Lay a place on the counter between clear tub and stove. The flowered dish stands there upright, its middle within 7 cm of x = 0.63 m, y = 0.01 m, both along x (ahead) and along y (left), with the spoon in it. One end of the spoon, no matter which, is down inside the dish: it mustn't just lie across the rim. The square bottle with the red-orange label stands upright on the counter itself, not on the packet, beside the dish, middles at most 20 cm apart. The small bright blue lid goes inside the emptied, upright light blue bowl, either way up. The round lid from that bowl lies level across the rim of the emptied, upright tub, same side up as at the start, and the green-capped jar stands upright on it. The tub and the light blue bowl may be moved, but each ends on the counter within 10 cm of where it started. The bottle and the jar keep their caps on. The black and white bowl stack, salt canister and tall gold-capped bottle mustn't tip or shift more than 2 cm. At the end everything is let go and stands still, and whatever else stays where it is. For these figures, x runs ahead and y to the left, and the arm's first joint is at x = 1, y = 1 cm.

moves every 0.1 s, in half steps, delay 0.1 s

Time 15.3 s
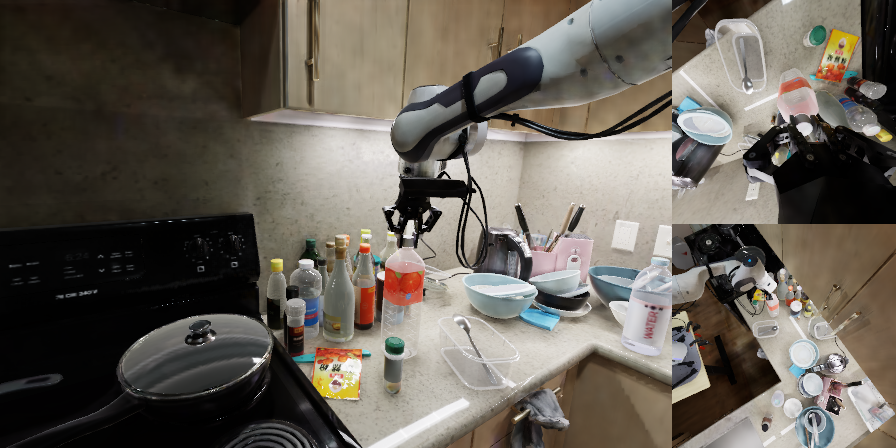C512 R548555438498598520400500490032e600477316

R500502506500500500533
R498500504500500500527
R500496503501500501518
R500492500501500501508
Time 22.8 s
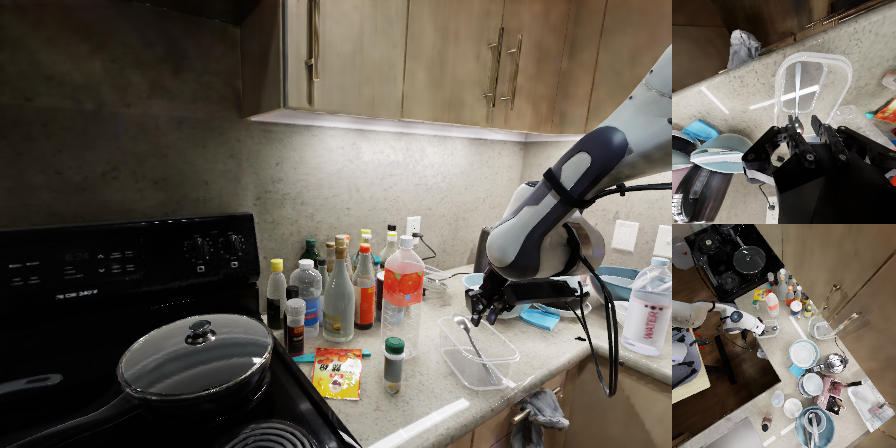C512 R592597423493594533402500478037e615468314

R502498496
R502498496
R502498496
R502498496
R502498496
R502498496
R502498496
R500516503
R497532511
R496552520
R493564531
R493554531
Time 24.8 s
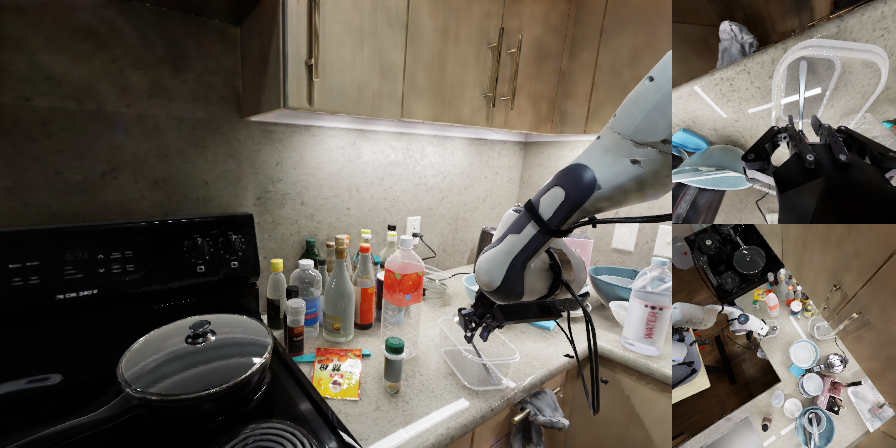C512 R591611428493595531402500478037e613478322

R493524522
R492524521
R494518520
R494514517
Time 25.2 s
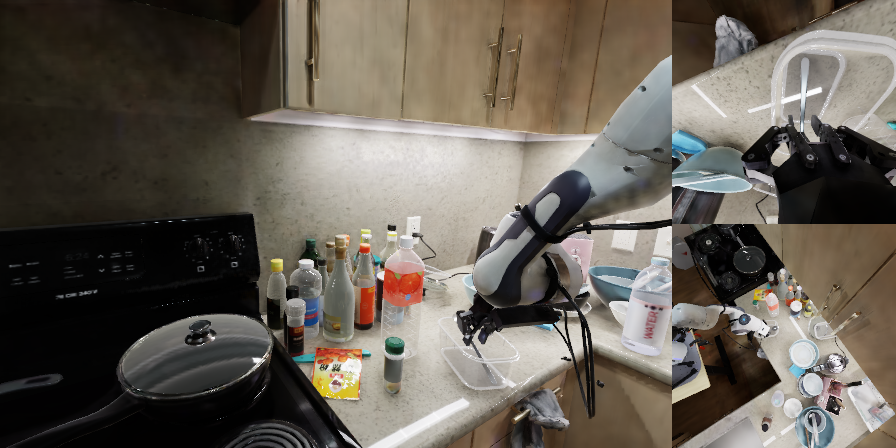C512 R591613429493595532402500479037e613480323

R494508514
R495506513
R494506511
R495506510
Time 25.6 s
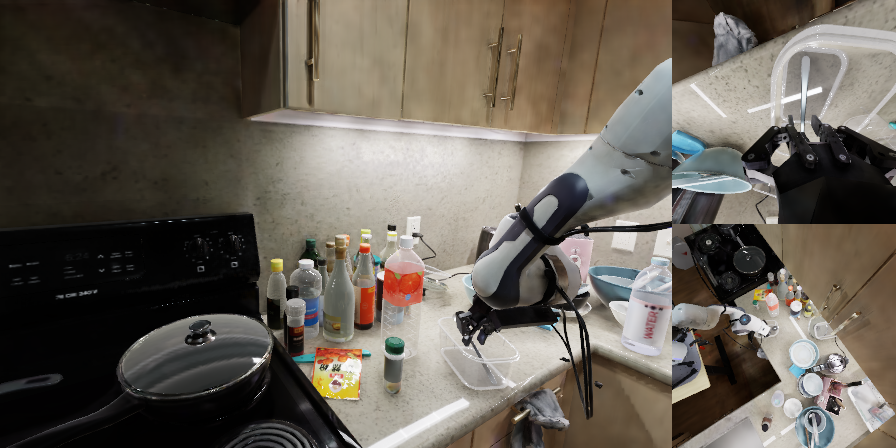C512 R591613430493595532402500479037e613481324

R497508508503502500462
R497506506501502501462
R498504504501502501465
R499502501501502501474
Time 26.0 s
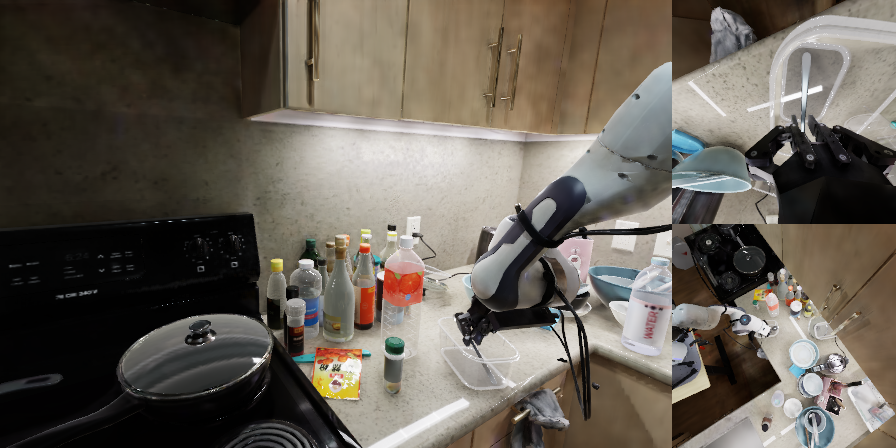C512 R590614431493594533402500479020e612482324

R500498500500500500485
R499498499500500500491
R499498499500500500492
R500498500500500500492
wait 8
R500474497493500498492
R500450497486500497492
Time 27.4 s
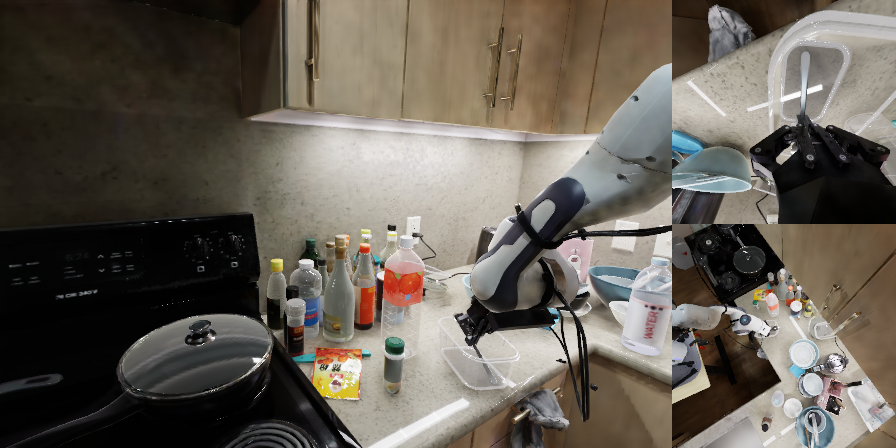C512 R590614431493594533402500479008e612482324

R500408494473500495492
R499368490466500493492
R487372468471496492492
R475394447476492492492
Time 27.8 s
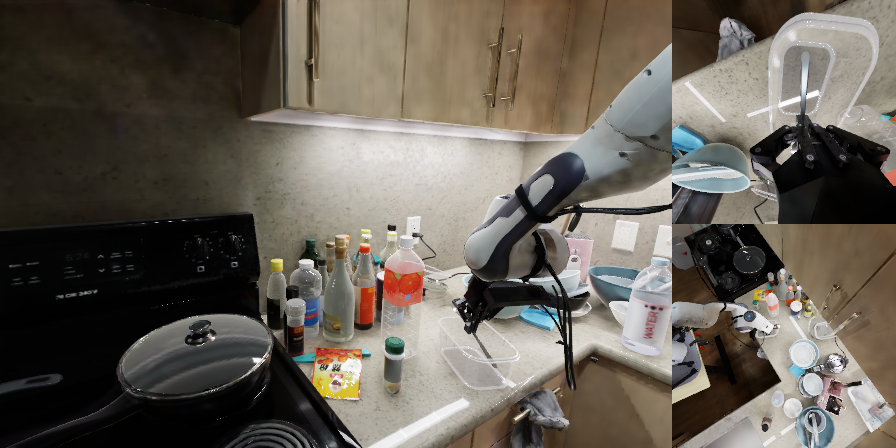C512 R589604432494597523402499479008e613478322

R466428425482490492492
R456464408486488494492
R452484398490488493492
R453492391492488494492
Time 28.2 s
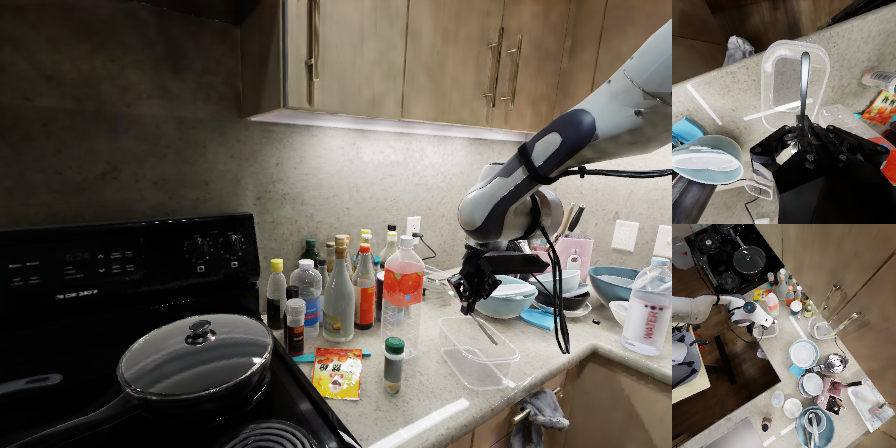C512 R582592426494599515403498474008e613471316

R468492410495492494492
R470486411497492494492
R470482411499490496492
R463482404500488497492
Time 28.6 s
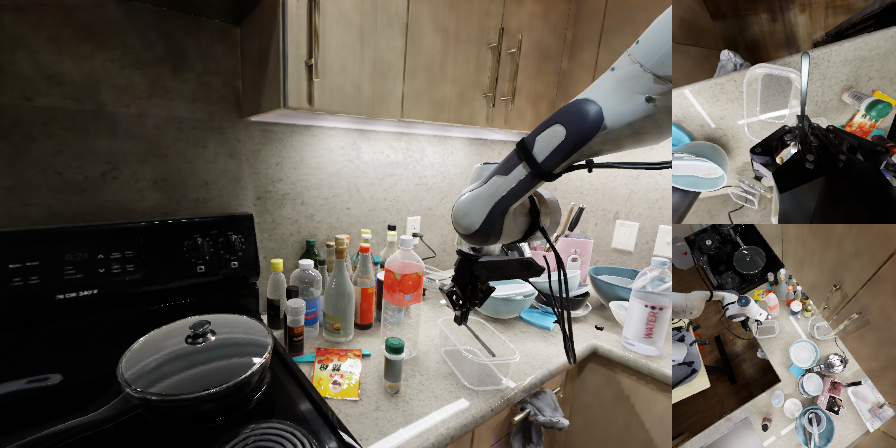C512 R575593414495599511405499469008e611467311

R471484418500492497492
R471484415502492496492
R470484414502490496492
R463484406502488496492
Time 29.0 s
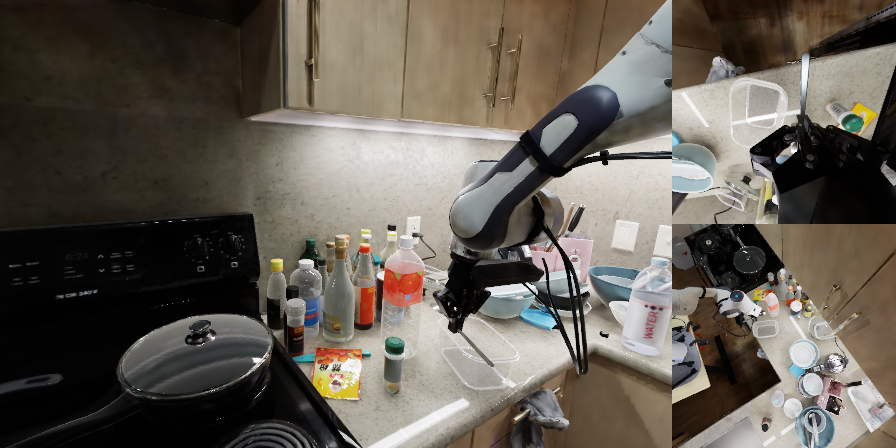C512 R568592404495599510407499464008e610463306

R472486422500492497492
R471484418500492497492
R469484417500490497492
R465484409502490496492
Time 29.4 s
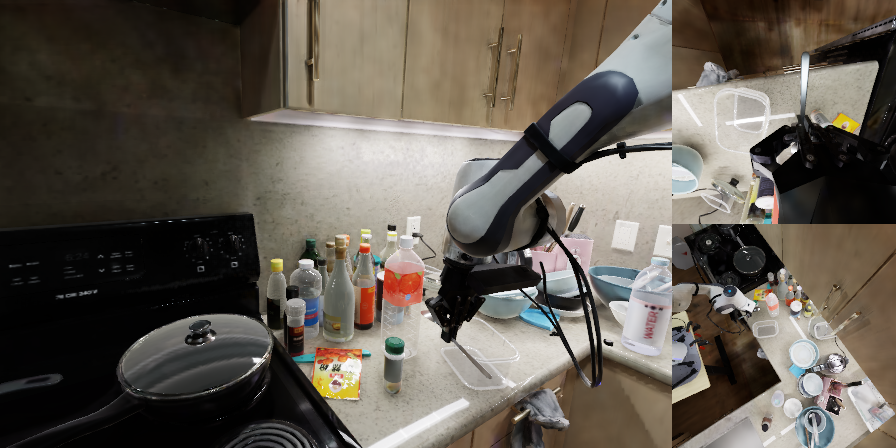C512 R561591394494599509409499459008e609460302

R473484424503492497492
R471486421503492497492
R469488419501490499492
R463490412500488497492
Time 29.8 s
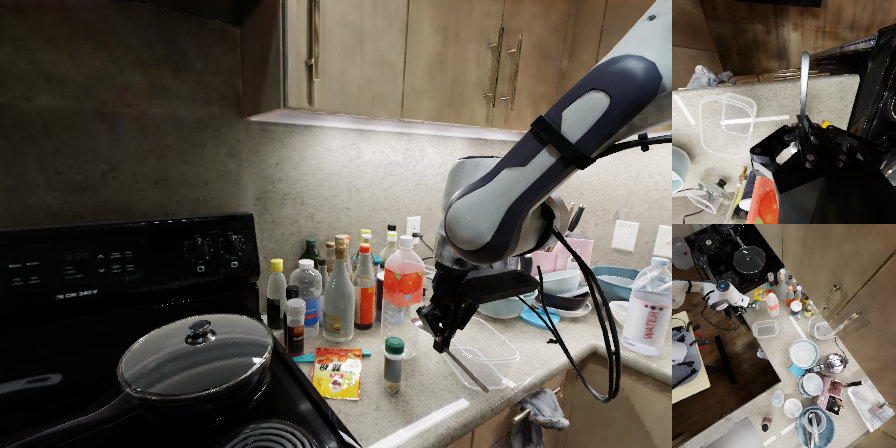C512 R554591384494599509411499455008e608458297

R472490428500490497492
R467498432502490496492
R463506433503490497492
R455516427503488497492
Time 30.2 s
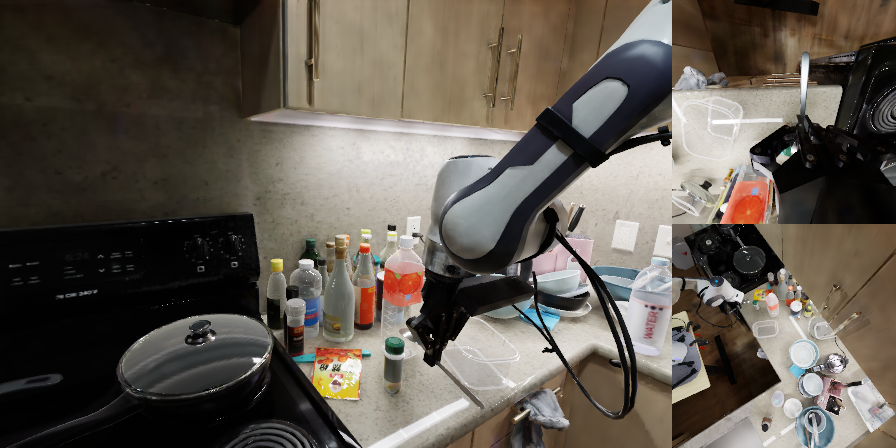C512 R547591375494600507414499450008e607456294

R467512441501492499492
R464526452501492499492
R460540463501490499492
R452556466500488497492
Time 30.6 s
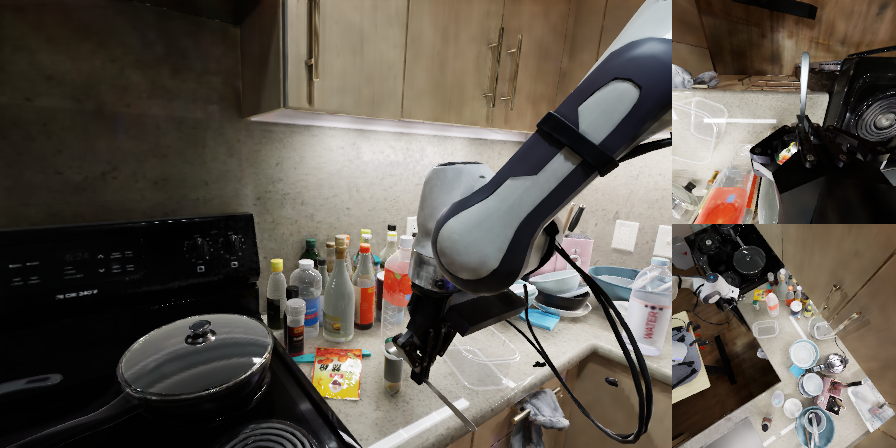C512 R540593367494600507416499445008e604457293

R461552473500492497492
R458564481500492497492
R456572494501494499492
R460580504
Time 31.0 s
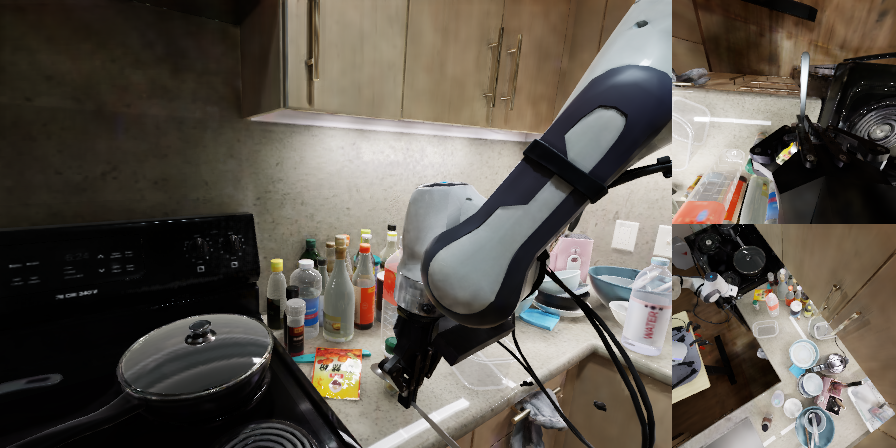C512 R534601362494600506419499441008e600460296

R466586513
R478566515
R485560519
R489550521
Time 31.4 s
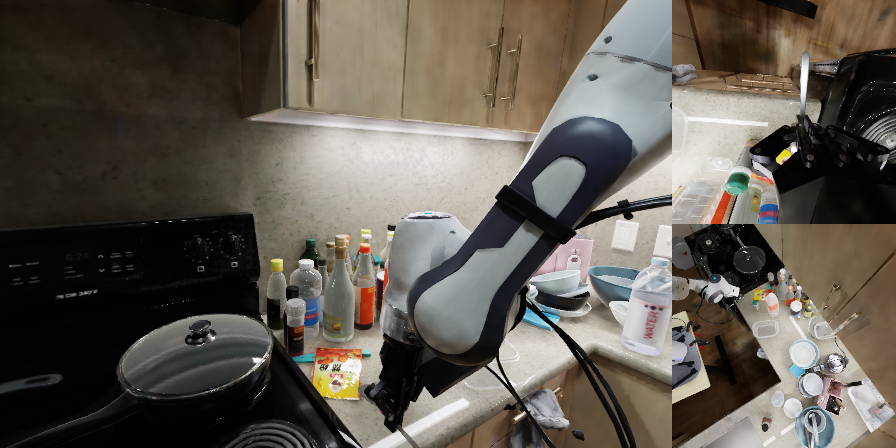C512 R529611361493600506420498440008e595466301

R491546519
R491540517
R492536515
R494530514
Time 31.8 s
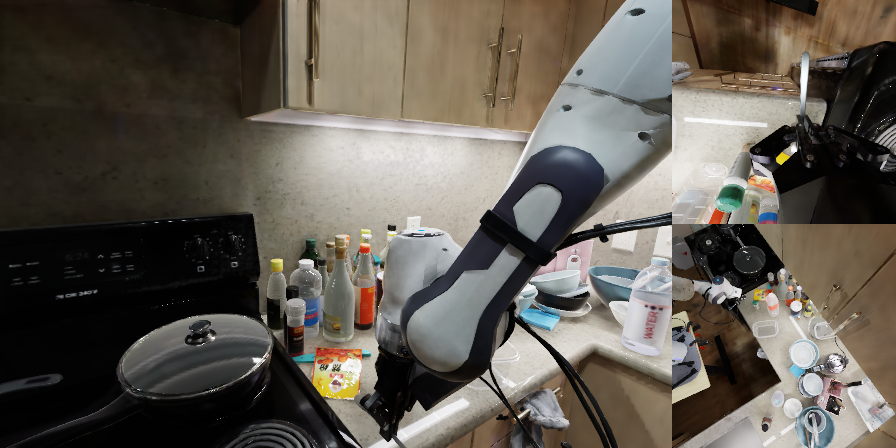C512 R528617363493600506420498440008e592470305

R495528513
R498520510
R500520508
R500522508
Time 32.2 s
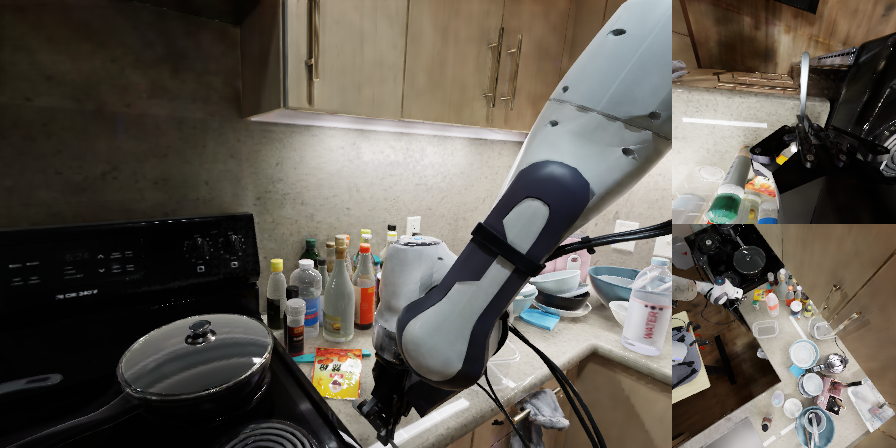C512 R527620364493600505420498440008e591473307

R498524510
R500520508
R501514507
R500510506
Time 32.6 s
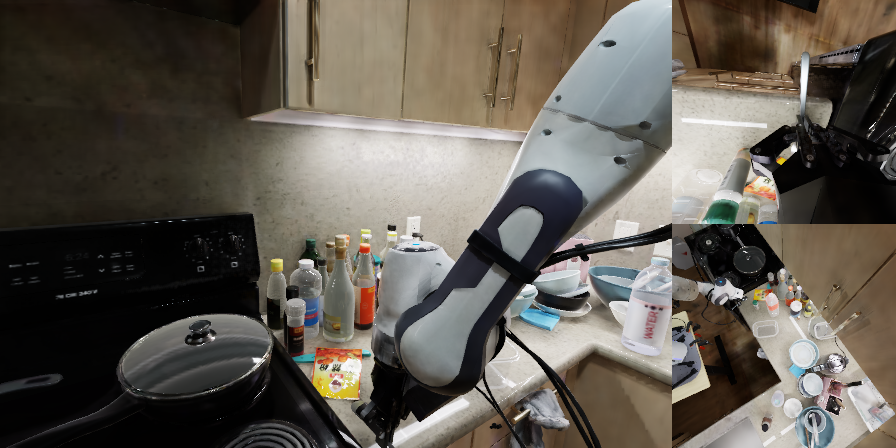C512 R527622365493600505420498440008e590474308

R501506504
R501506504
R504506504
R503506503502498496514
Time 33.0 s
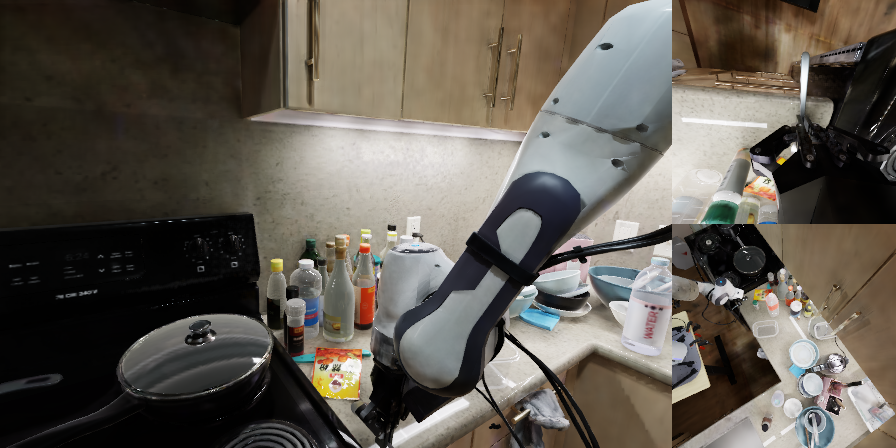C512 R527623365494600506420498440008e590475308

R501504501501498499514
R500502503501498499514
R501500501500500500505
hold
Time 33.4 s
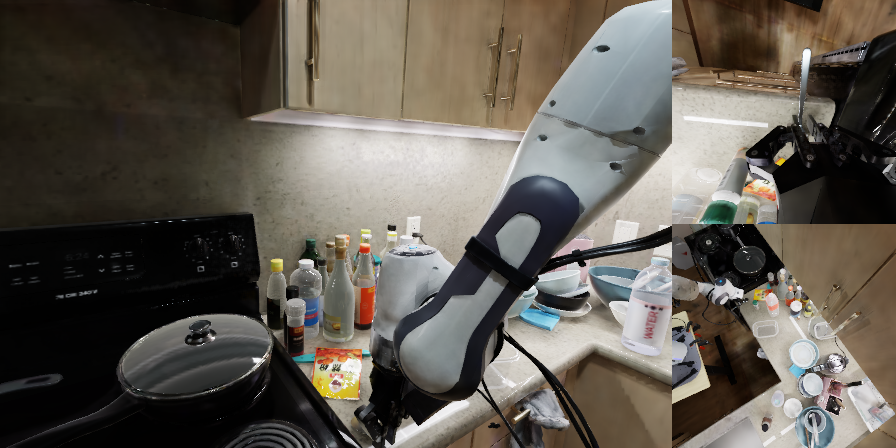C512 R527623365495600507421500439022e589475307

hold
hold
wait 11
R499478496
R500454494
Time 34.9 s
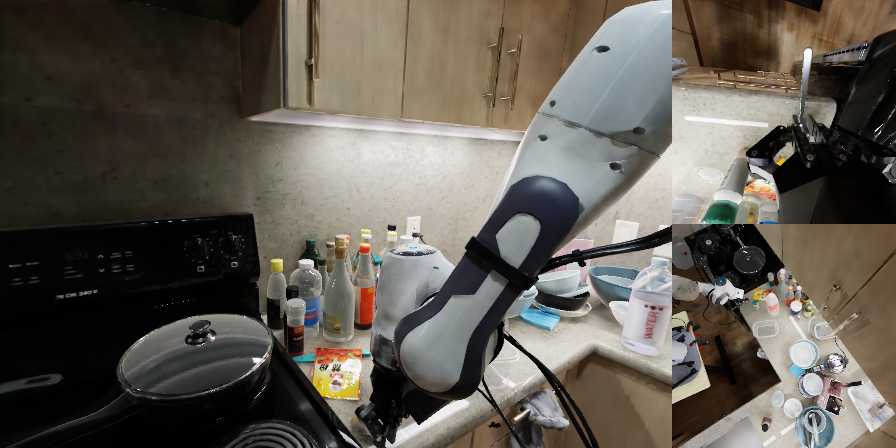C512 R527623366494600507420500439021e589475307

R509412492501506504500
R520374487503514506500
R539352480504526513500
R555342471505536517500
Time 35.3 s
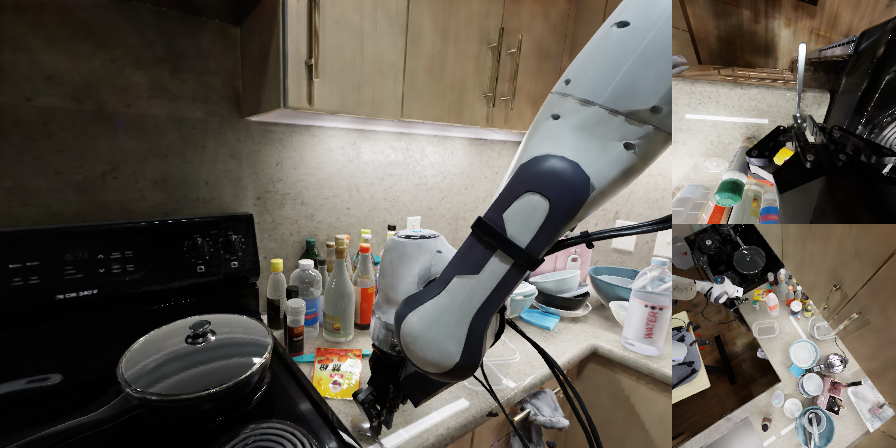C512 R526615367491599509418498442021e592471305

R573354473506542521500
R583370481506544524500
R592398494506542524500
R595420505508540523500
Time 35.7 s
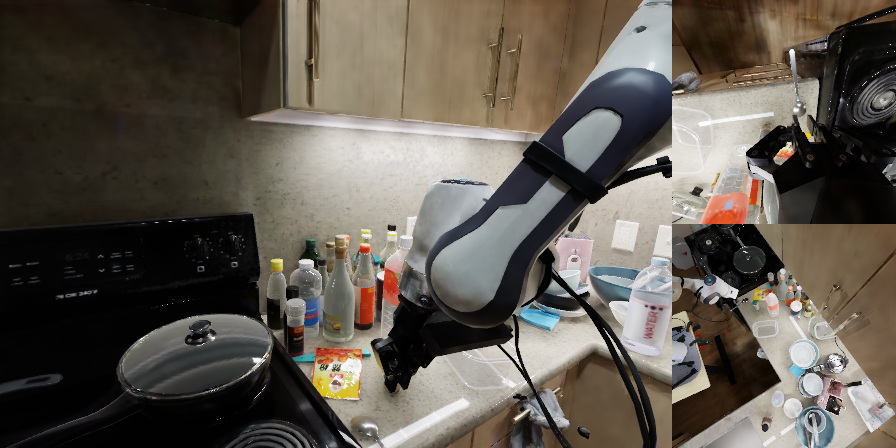C512 R533595368482597514409489460021e603458295

R580442507508532517500
R580456516508528517500
R578462523508526517500
R577466527508524517500
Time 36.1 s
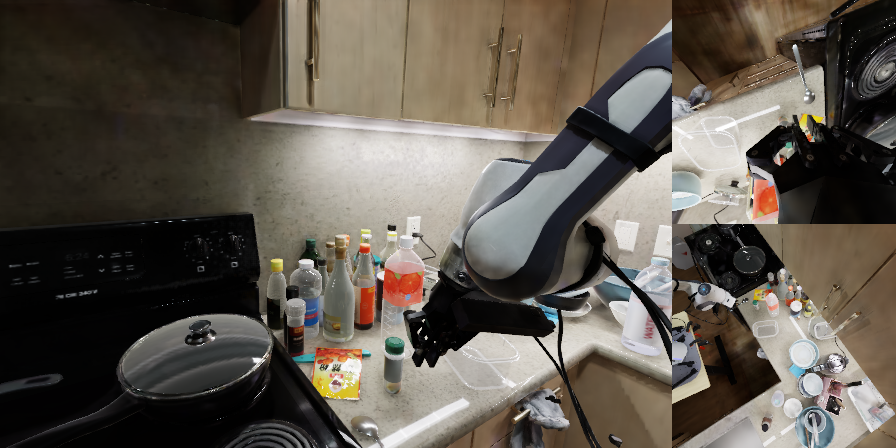C512 R544587372475595521405480478021e610453289

R582468533509526516500
R585466536509526516500
R581468534509526516500
R581466537509526516500
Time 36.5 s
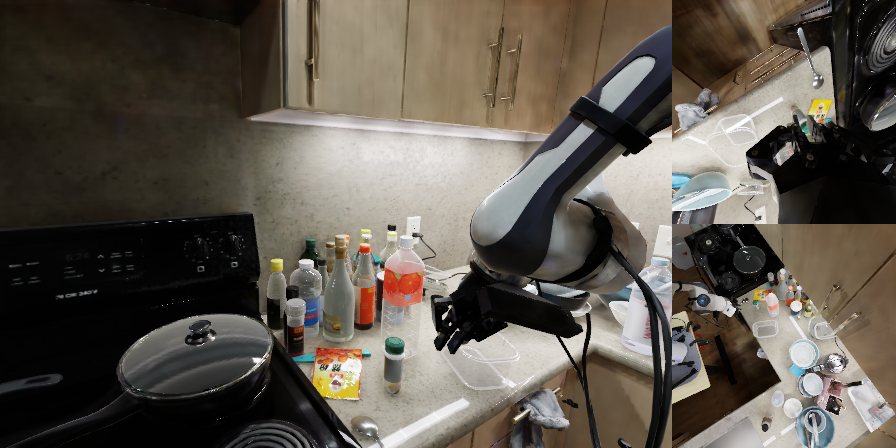C512 R555585379470591528405471492021e614452288

R582466539511526515500
R576466538509524513500
R573466544511524515500
R573464550511526517500
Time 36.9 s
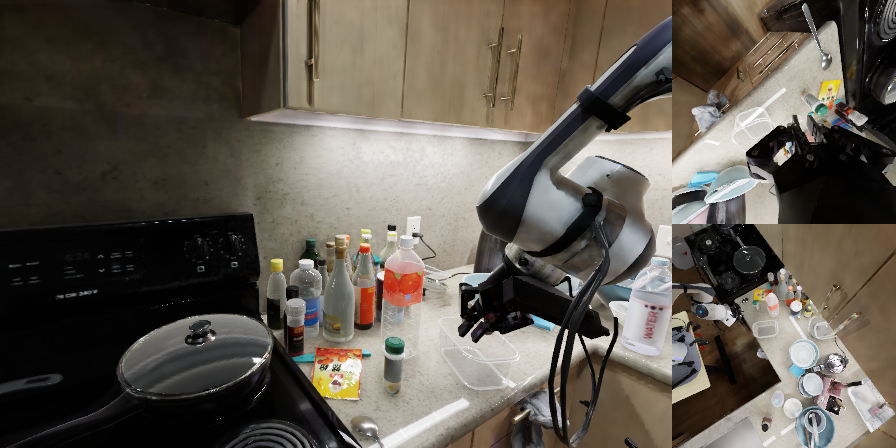C512 R567582385468588536407463506021e617451288

R569464551511524517500
R570466555511526517500
R568466557511526517500
R560470553509524519500
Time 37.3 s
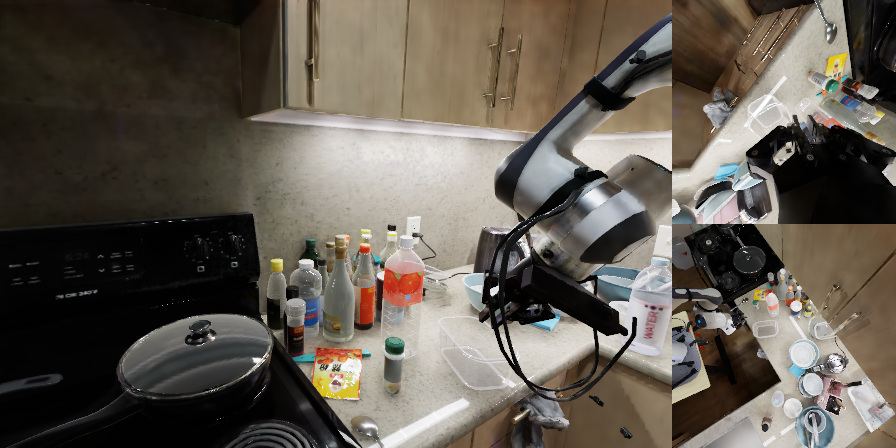C512 R579579392467583545413455519021e620451288

R559472558509524519500
R563476562509526519500
R560480562509526519500
R561484566509526519500
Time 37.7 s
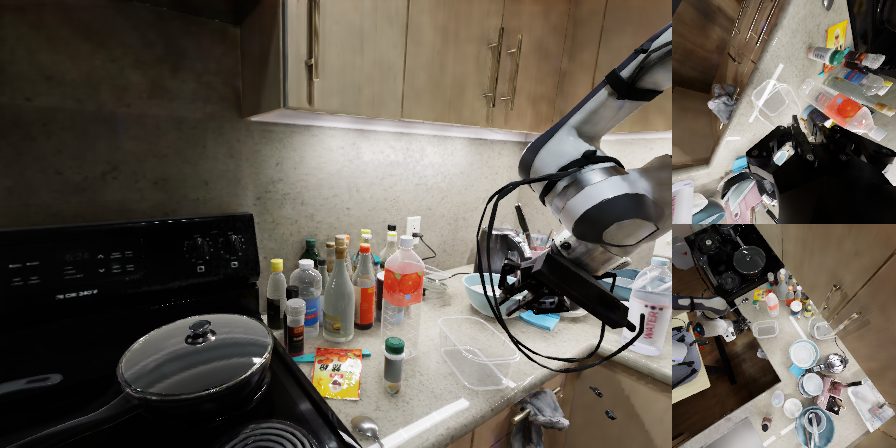C512 R590575399467579552421447530021e623451289

R564488572509528519500
R561490569509526519500
R562492573509526519504
R562494576509528519500
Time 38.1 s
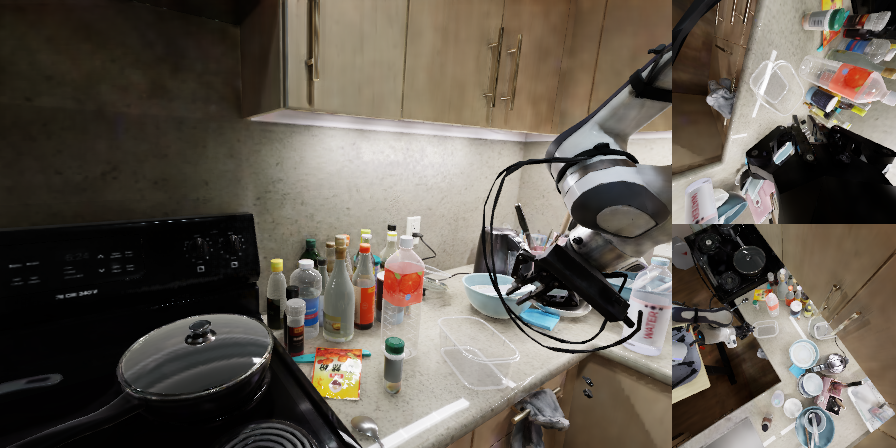C512 R599573408468574560432439539021e625452292

R558496575508526517500
R558498577509528516500
R559498582511528517500
R556500579509528516500
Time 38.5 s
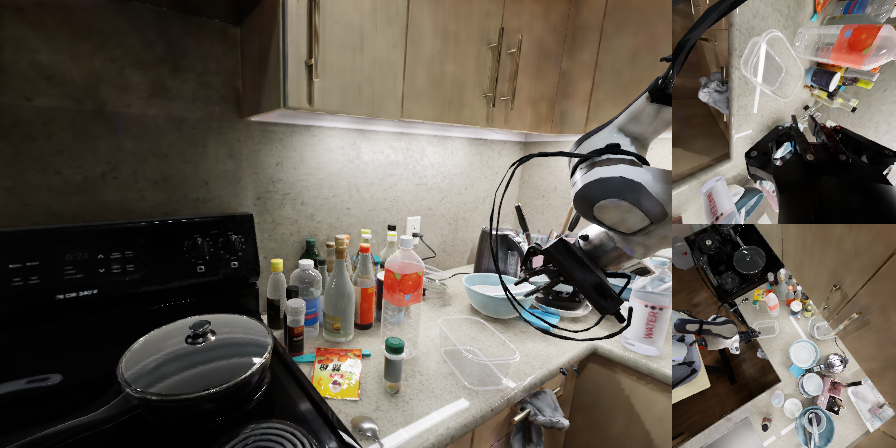C512 R609572417471569567445431547025e628454297

R556502582509528516506
R556504584509528516506
R553504581508526514505
R553506584508528514500
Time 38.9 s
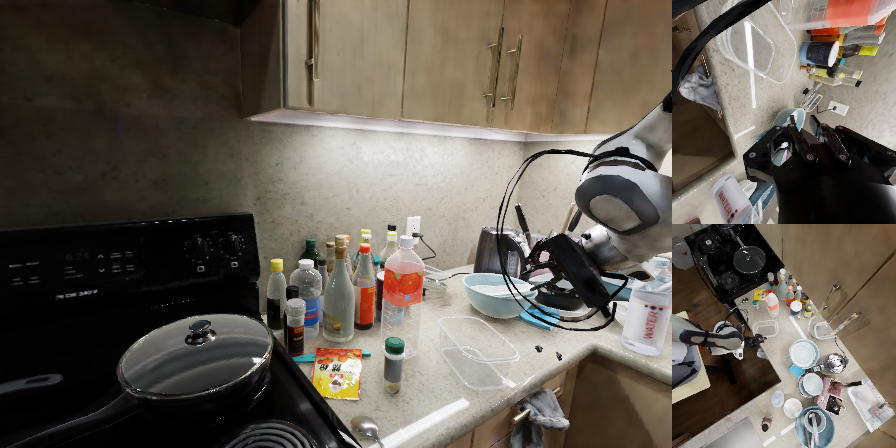C512 R618572428475563573459424551032e631458303

R553506587506530516500
R549506583508528514500
R549508585508528514507
R552510588506530516507
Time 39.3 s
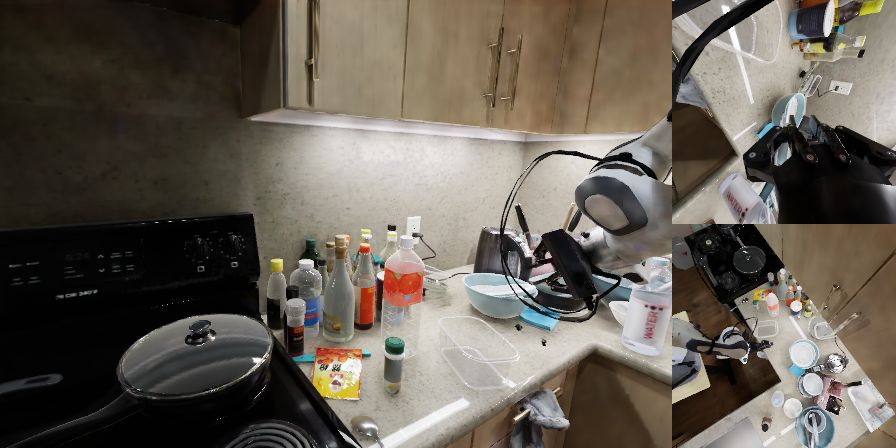C512 R627572438481559579474420554032e633463309

R548510584508528514505
R542520589507526513500
R535530591505524512500
R521530576502518509500
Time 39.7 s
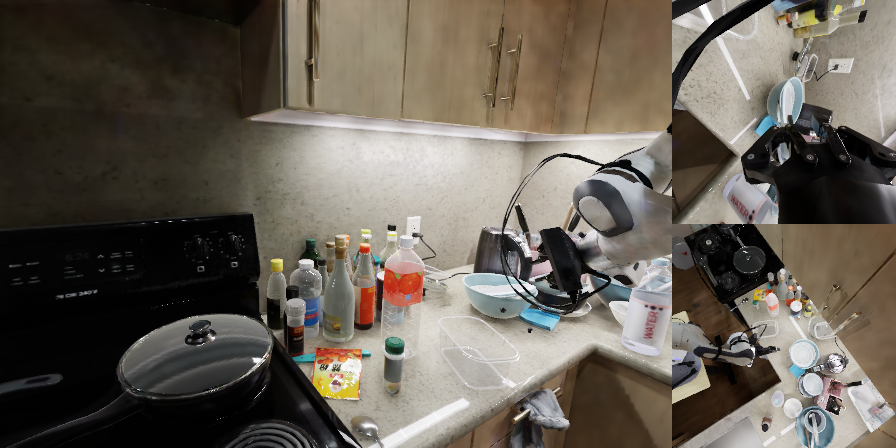C512 R635573449488555583488416553038e633469316

R510538567503512506500
R502542558500508503500
R499538552500506503500
R497534547
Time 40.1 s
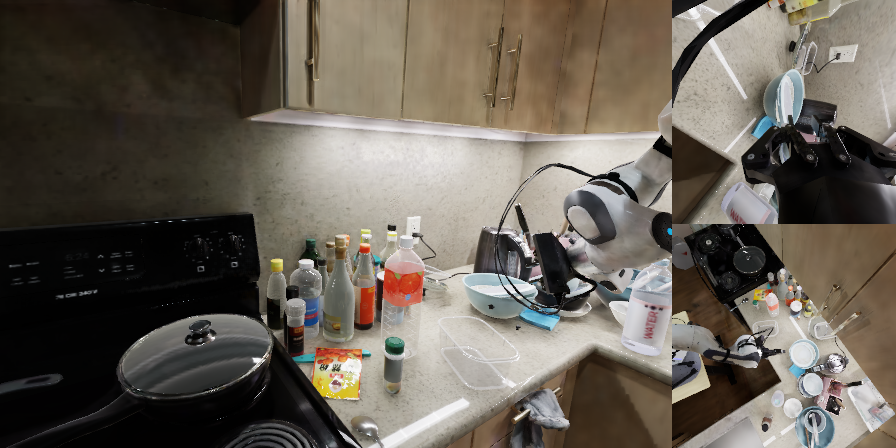C512 R637579458490553584494415553038e633476323

R499524537e472540529
R499520531e469534523
R495516527
R490512525
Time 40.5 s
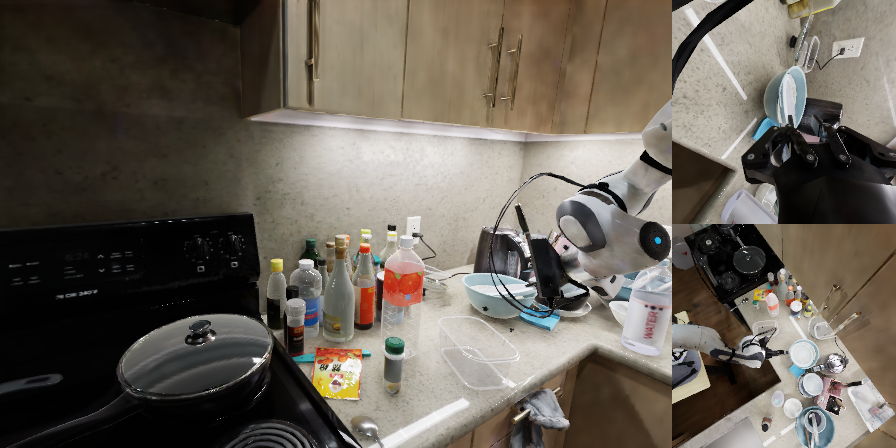C512 R638583462491553584496415553038e632481327

R492514524
R496514522
R498516521
R496512517
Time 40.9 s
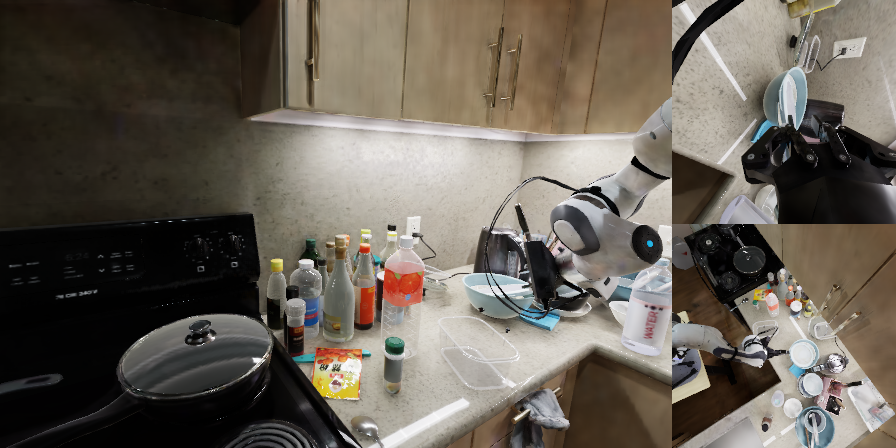C512 R637585464491553585497415553038e631484328

R495508513
R495502510
R494500508
R494498505
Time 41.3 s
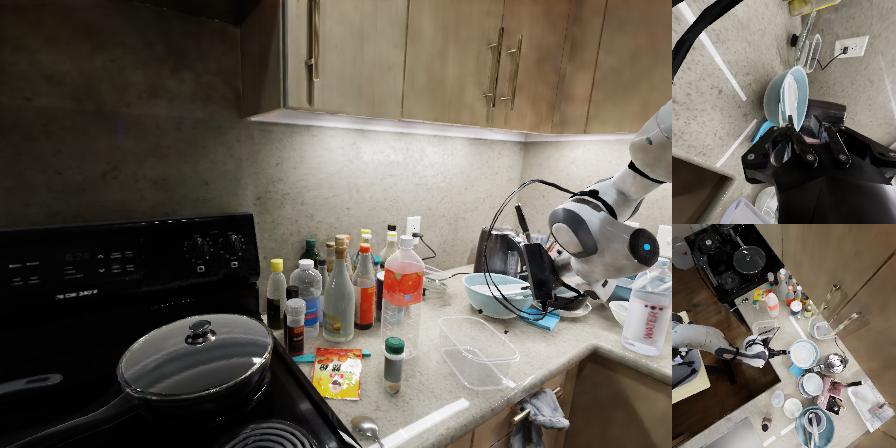C512 R637586466491552585497415552038e631486329

R494498505
R494500503
R497502503
hold
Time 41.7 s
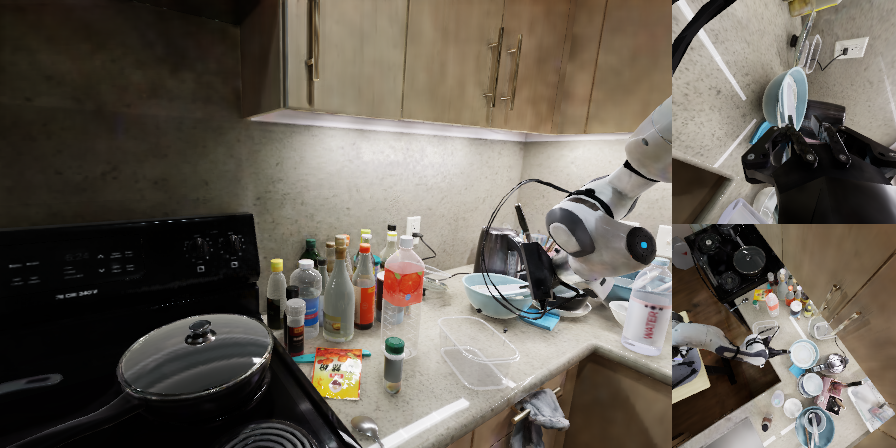C512 R637586466491553584496415553038e630486329

hold
hold
hold
hold
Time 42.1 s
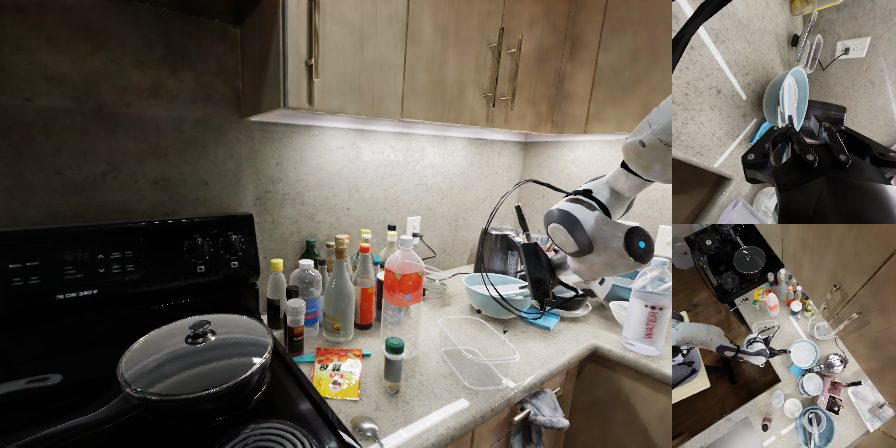C512 R637586466492553584495415553038e629487330

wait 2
R487512495
R473526492
R464538490
R459542491
R470530495e463512504
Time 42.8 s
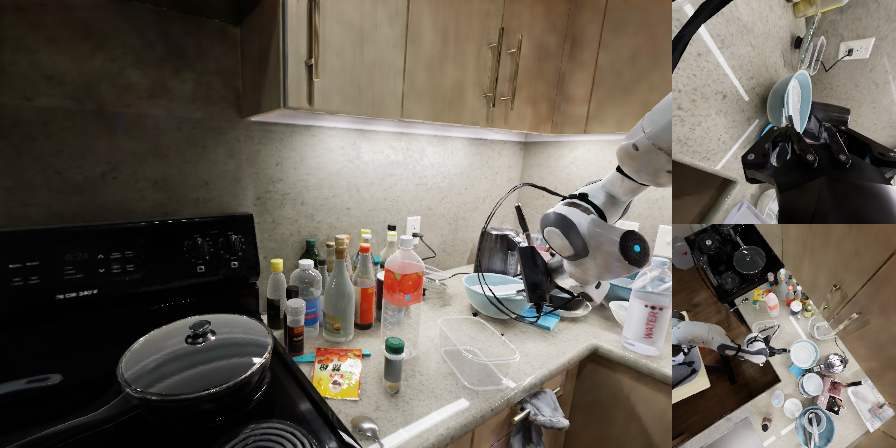C512 R634590465492554583496416554038e627488330

R484520506e467516506
R492514515
R497506514
R499506520
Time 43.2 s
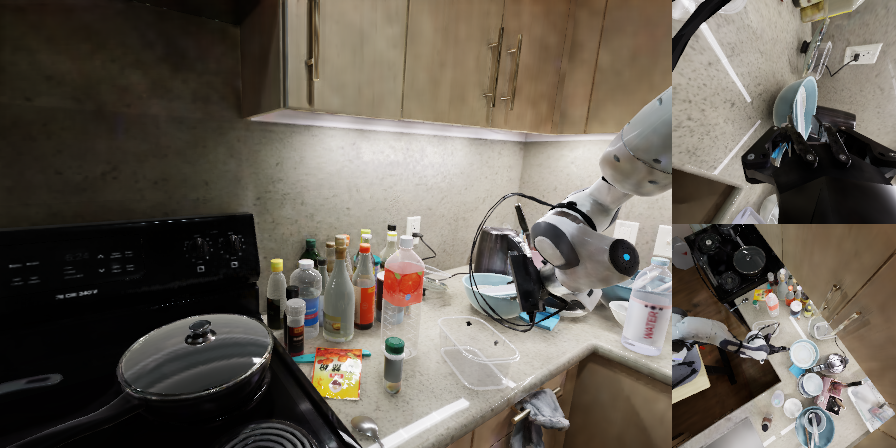C512 R631594465492555583494416555038e623490331

R501506521
R501504518
R499506520e486520508
R499508520e486522508
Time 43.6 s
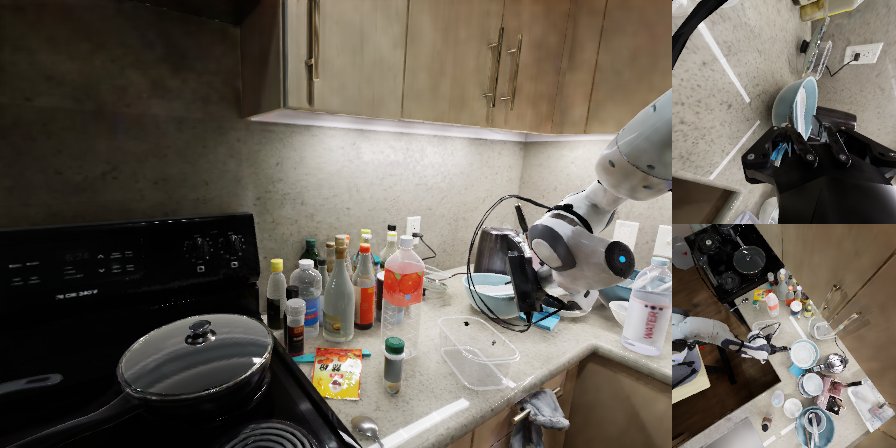C512 R631595467492554584495416554038e622493332

R498508521
R493510522
R495508518
R498504513
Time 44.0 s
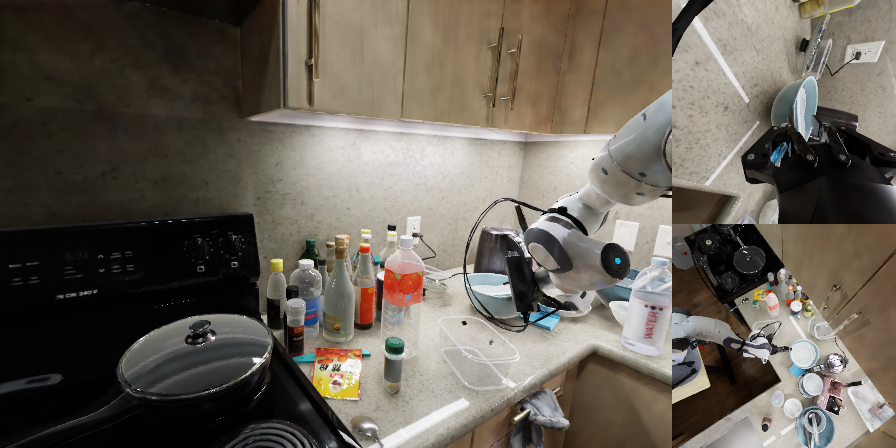C512 R630596469492554584495416554038e621495333

R500502508
R500500506
hold
hold
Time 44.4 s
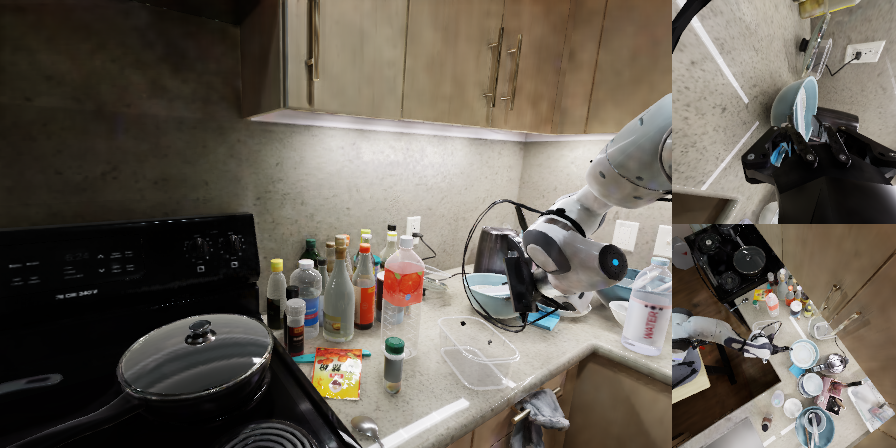C512 R630597470492554584495416553038e621497334

R500500503500500500462
R499500501500500500462
R499500501500500500464
R500500500500500500474
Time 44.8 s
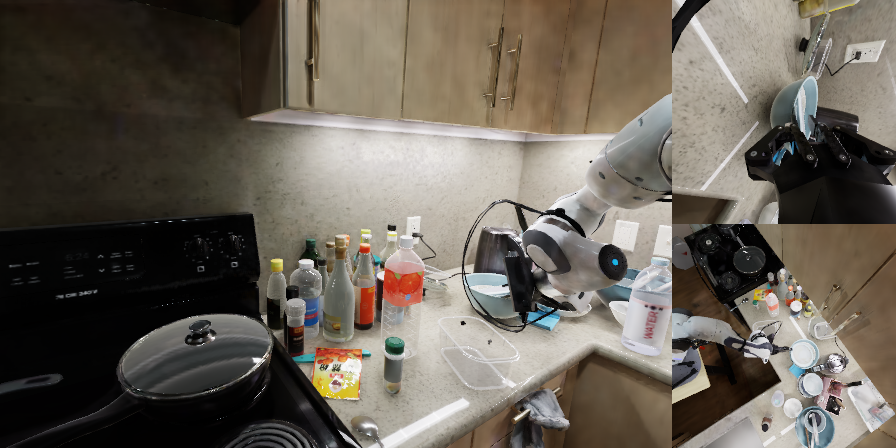C512 R630597471492554584495416553021e621497334

R500498500500500500484
R501498501501500499491
R501500499500500500492
R501500499500500500492
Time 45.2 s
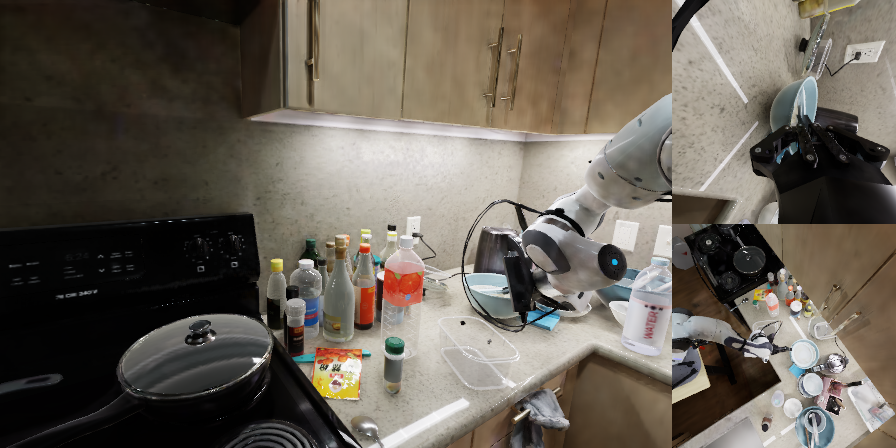C512 R630597471492553584495415553008e621497334

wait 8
R504478496
R506456495
R511414482507494502492
R514378471514488503492
R512370451521476505493
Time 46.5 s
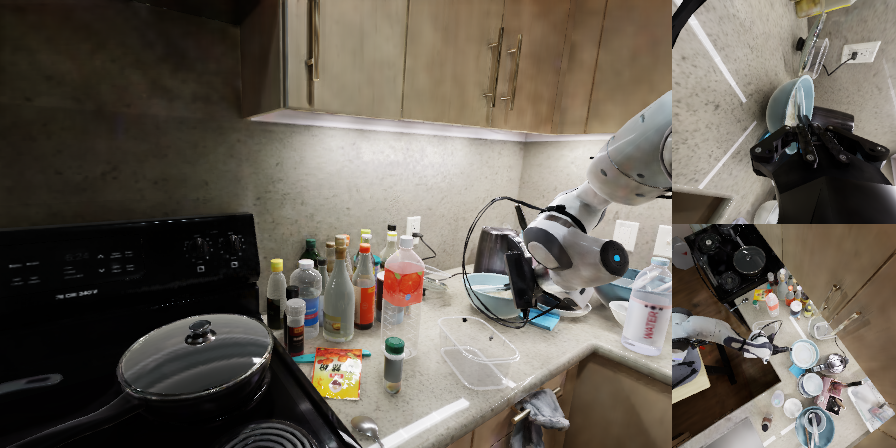C512 R631592472491552585494415552005e622494333

R508374432527466508500
R494404413525456510500
R479430400525452510500
R462456391519448509497e538418438
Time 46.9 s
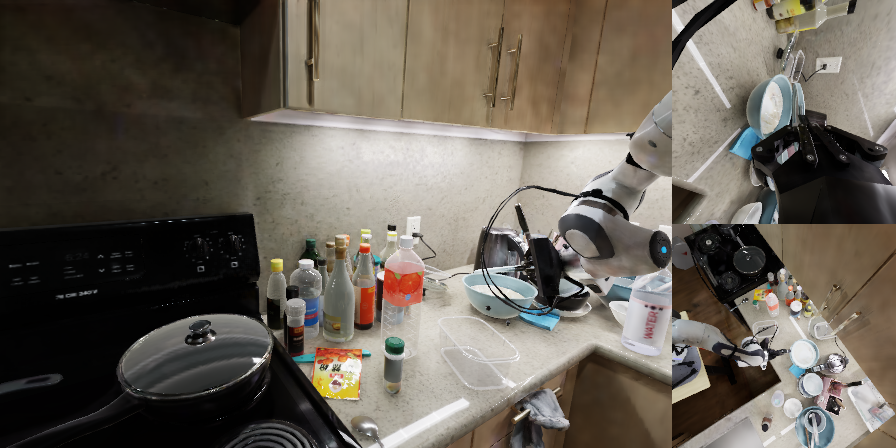C512 R635578467477541588491409540003e628482327

R452470389518446508497
R448478390518446508497
R451480393517448509497
R452482395517448509497
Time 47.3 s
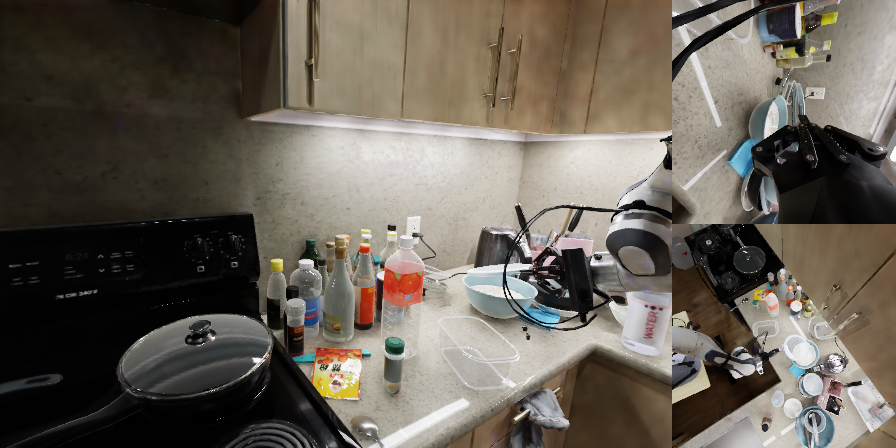C512 R630577455452532581486405529003e634475322

R456482396517448509497
R456484396518450508497
R456486396518450508497
R468484427514464506497
